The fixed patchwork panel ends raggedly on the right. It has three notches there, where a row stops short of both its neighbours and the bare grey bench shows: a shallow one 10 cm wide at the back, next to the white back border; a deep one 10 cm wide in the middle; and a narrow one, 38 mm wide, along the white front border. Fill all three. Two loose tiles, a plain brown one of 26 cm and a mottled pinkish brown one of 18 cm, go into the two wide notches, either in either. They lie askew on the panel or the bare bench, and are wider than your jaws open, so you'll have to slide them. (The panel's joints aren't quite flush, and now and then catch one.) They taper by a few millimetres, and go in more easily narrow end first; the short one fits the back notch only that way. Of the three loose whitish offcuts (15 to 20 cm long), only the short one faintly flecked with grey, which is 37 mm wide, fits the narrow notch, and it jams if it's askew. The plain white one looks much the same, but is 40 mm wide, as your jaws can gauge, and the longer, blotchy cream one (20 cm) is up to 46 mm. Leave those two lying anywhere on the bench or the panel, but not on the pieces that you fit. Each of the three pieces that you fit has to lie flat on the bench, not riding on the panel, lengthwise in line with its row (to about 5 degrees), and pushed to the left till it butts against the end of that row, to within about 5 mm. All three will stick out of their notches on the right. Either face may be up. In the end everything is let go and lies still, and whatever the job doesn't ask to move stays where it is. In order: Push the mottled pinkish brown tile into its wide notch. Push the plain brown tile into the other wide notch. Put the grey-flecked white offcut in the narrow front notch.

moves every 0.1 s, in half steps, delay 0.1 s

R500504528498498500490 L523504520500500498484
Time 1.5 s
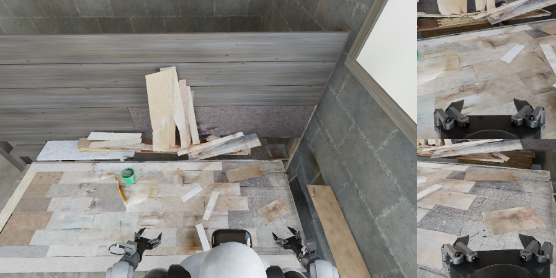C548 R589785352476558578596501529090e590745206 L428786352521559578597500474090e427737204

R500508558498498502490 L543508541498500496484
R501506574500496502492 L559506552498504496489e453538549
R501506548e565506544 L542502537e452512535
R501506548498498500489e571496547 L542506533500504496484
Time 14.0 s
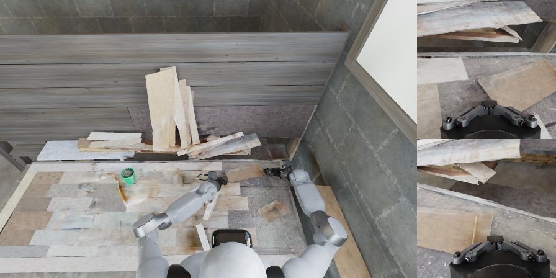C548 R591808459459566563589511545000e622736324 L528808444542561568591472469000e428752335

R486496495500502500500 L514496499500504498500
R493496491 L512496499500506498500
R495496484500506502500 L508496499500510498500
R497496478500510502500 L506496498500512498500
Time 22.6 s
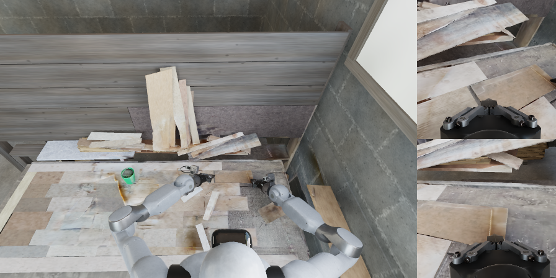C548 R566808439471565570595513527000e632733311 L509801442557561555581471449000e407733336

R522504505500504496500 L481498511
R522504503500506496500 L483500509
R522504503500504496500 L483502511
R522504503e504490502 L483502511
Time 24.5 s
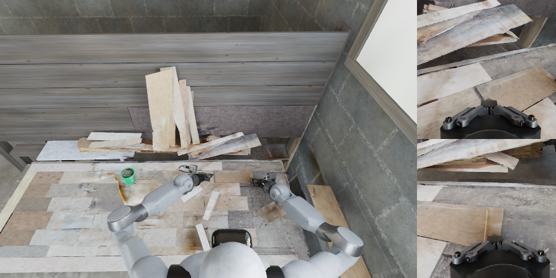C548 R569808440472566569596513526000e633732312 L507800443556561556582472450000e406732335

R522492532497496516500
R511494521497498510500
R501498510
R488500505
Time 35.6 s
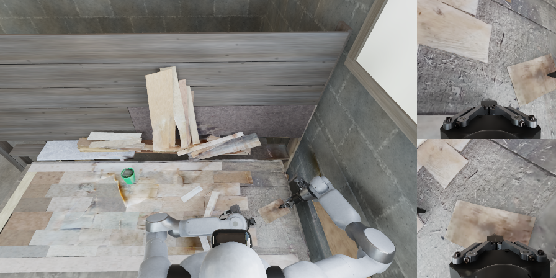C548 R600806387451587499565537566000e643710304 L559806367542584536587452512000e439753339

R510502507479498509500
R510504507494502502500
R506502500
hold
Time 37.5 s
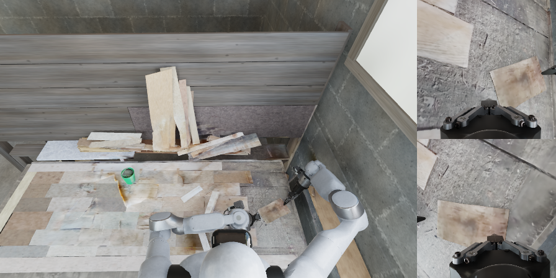C548 R609806392464591478576542549000e628693331 L569805372549580533583445511000e443752340

R515498509494502494500e472486528 L522498507498502496500
R515498511496502494500 L521496509
R516498507496502494500 L513498511500500496500
R514498505496502494500 L512498503
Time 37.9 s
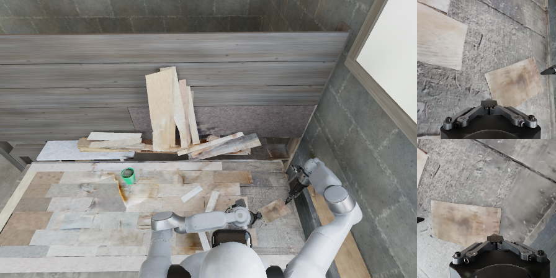C548 R613806394468592475579540547000e623692337 L572806374551580532582443510000e445752340

R512500505496502494500e472486524 L504500500
R512502507496502494500e468486528
R520500505497500492500 Le501490508
R514498505498500494500 Le501488510
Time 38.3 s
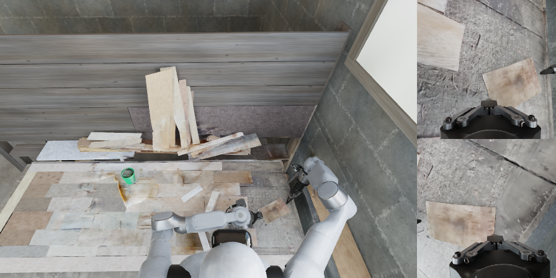C548 R614806394471592473581538545000e619691340 L573806375552579533581442510000e445753340

R506500502
Re487496511
Re487496509
R504498500
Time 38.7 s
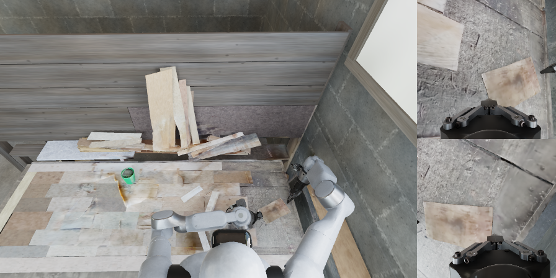C548 R616806395473592473582537544000e617690342 L573806374552579533581442510000e445751341

hold
hold
hold
hold
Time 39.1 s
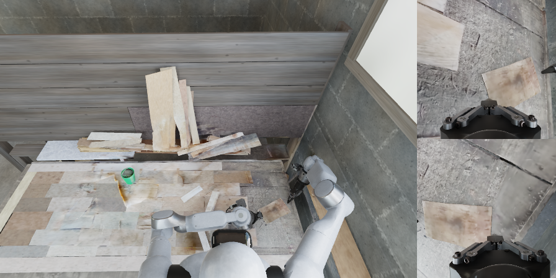C548 R616806395473592473582537544000e616690342 L573806374552579533581442510000e445751341

hold
hold
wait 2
R498506500 L502506502
R496510498 L504510502
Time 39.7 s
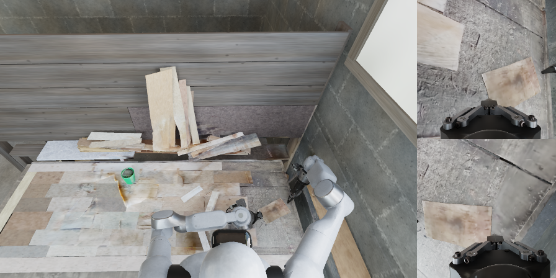C548 R616806395473592473582537544000e616690342 L573806375552579533581442510000e445751341

R494512496 L504514502
R494510496e483496513 L506512498
R498510498e477498516 L502512498
R510508499 L500510496
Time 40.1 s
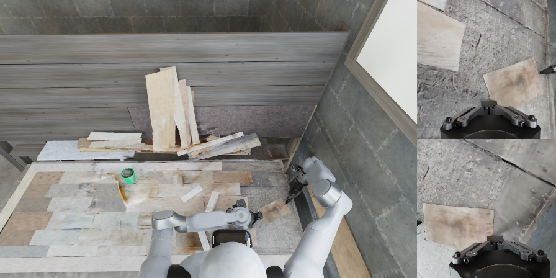C548 R614808395472592473581537544000e615690343 L574808375552579533581442510000e445752341

R512506503 L498508496
R508508503 L496508496
R504506502e485506511 L496506498
R502504500e487502509 L496504498e498494504
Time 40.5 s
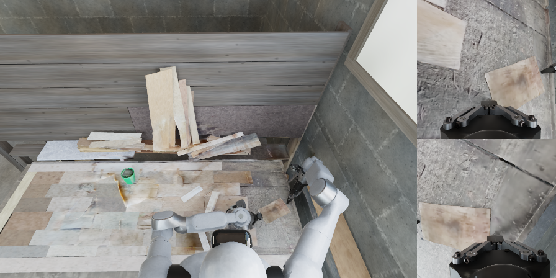C548 R615809395473592473582537544000e613690345 L574809375552579533581442510000e445752341

R504504498 L498504498e500494506
R502504498 L498504498
R502504498 L498504498
R502504498 L498504498
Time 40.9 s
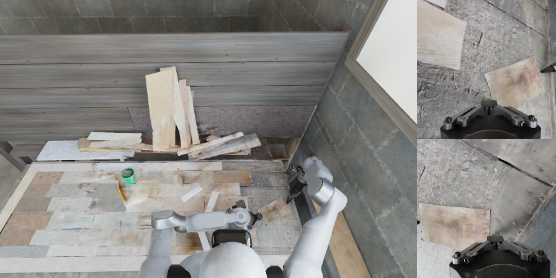C548 R615809396473592473582537544000e612690346 L574809375552579533581442510000e445751342

R502504498 L498504498
R504504498 L498504498
R502504498 L498504498
R502504498 L498504498
R502504498 L498504498
R502504498 L498504498
R502504498
R500502500 L500500500
R500498502 L500496502
R492498495 L502496502
R483498489 L504498502
R479498485e488476505 L504498502
R481498485e481478509 L504498502
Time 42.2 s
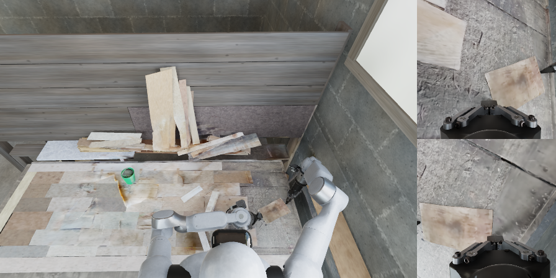C548 R614809395474593473582536545000e612688345 L574809375552579533581442510000e445751342

R495498488 L504496502
R495498492 L506496502
R490496497 L510492505
R486496497e481492511 L512490505e509488513
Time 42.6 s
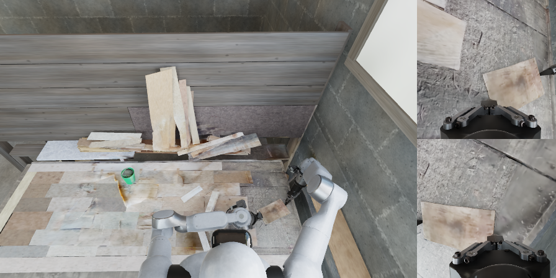C548 R613809393474593473582535545000e609684347 L574809375552579533581443510000e445751342

R486490495e477488512 L510484505e505486512
R488486493 L510478505
R488482493 L510472505
R490482495 L512466507
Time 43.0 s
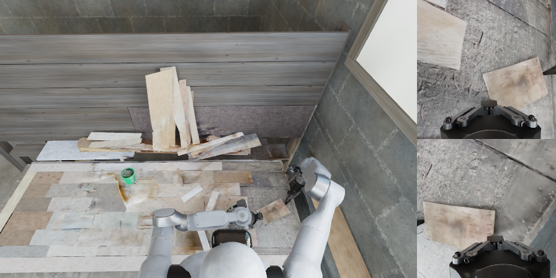C548 R612807393475593473582535545000e607682348 L573809374550580532582444511000e446749343

R492488497 L514468507
R492496497 L514474507
R492498495 L514480507
R492500495 L514480507
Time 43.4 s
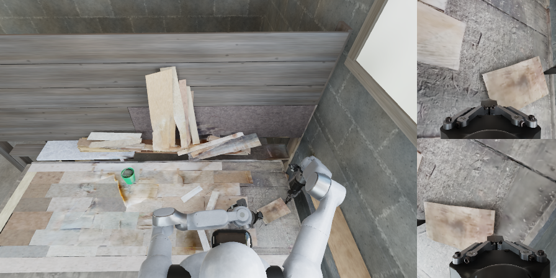C548 R612805393475593473582535545000e607680347 L573807374550580532582444511000e446749344

R492500495 L514480507
R490498497 L512482505
R490498497 L510484503
R488498497 L510486503
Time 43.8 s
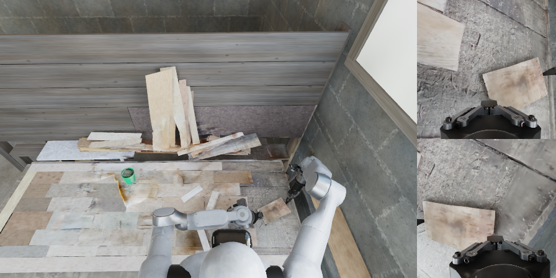C548 R613805393475593473582535545000e607680347 L574806375551580532582444511000e446749344

R488500497 L510488505
R488500497 L510488505
R488500497 L508488505
R488500497 L508488505
R488500497 L508488505
R488500497 L508488505
R488500497 L508488505
R488500497 L508488507
R488500497 L508488507
R488500495 L508488505
R488500495 L508490505
R488500495 L508490505
R479498491498504504500 L496488504500504498500
R467496486498508504500 L484486503500508498500
R447494478498514504500 L460482505502512496500
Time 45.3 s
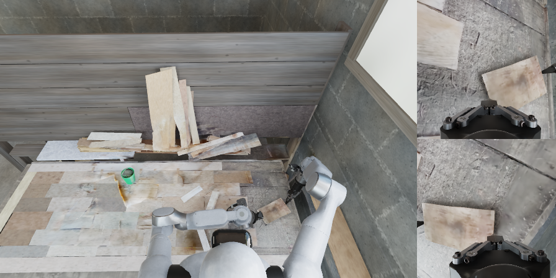C548 R612805393475593474583535543000e607679347 L573806374551580530582444509000e444748344

R434492472500516506500 L444482500502516496500
R426492465500516506500e489448489 L436484500502516498500
R428492463498518504500e478450495 L440484498502516498500
R432496461496516502500 L440484498500518498500
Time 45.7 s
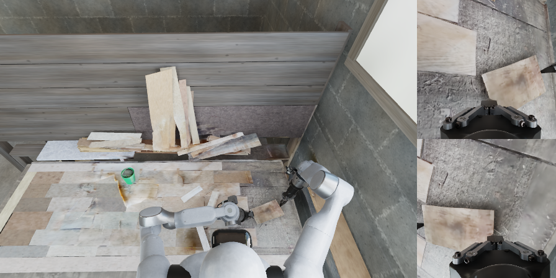C548 R601804389471593478588535533000e608671344 L561804374555580525583444500000e431745342

R430498461498516504500 L440486498500518498500e434490473
R428498463498516504500 L440490502502516498500e436494470
R426498463498518504500e472462498 L440494496500516496500
R426500465500516504500e464464504 L440496496500518498500
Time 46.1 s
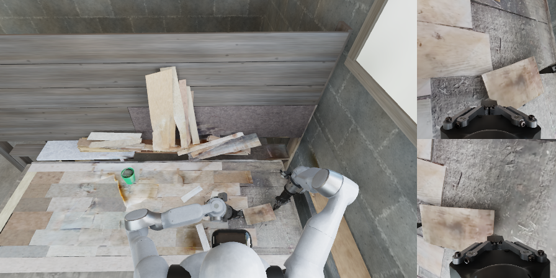C548 R590804383468593481591535521000e606664342 L548804373557580518582444489000e418741338

R434502464498514502500 L448496497500516498500
R454502473498510504500 L470494498500510498500
R459500479498508504500 L476496498500508498500
R461500485500508504500e482488505 L478494497500510496500
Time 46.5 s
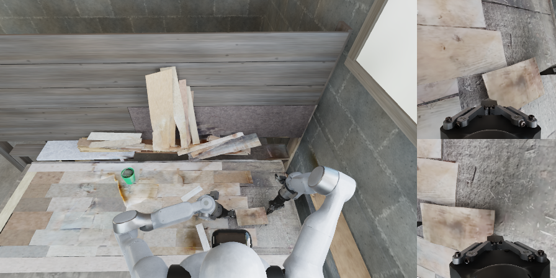C548 R580805377466593484593536512000e602659342 L538804373559580512581444482000e409737334

R459500485500506504500e478488505 L476496498500508498500
R465500486500506502500 L482496497500506498500
R471500490 L488496497500506498500
R476498494 L494496498e489476507
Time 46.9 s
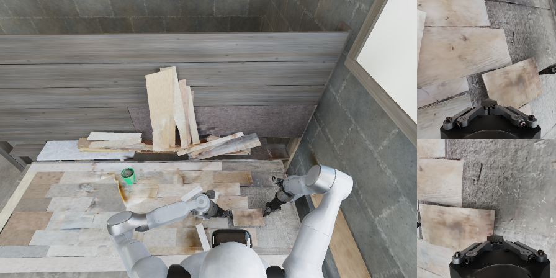C548 R575806375466593486593536508000e599657342 L532804372559580509579443478000e405735332

R478498497500502504500 L498496498e491472509
R476498496500504504500 L494498498500504498500
R476498496 L494498496
R474496496500502504500 L494498500500504498500
